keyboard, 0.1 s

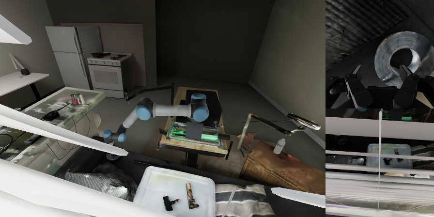R -489 1197 1054, 1 100 5, -37 -4 93, 68. Camera 990, 0 53 85, 100 0 0

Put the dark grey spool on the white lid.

-
